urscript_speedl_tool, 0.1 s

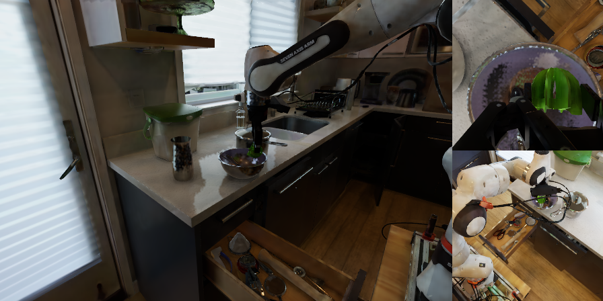R 113 288 780, 4 100 9, -1 9 -100, 56. Camera 417, 0 36 93, 100 0 0

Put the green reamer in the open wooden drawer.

speedl(in_tool([0.009, 0.023, -0.015, 0.00, 0.00, 0.00]), a=5)
rq_move(208)
